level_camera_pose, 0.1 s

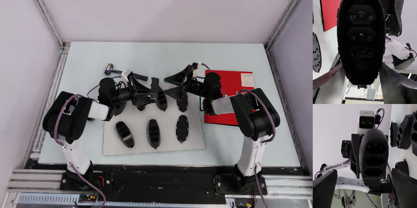R 44 775 526, -92 1 40, 1 100 0, 87. L -20 789 485, 95 6 30, 4 -100 8, 51. Camera 945, 0 87 49, 100 0 0
R511694381408501540501600500087 L495697371595506530504400508051

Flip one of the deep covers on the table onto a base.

L495692374594500535499400500009
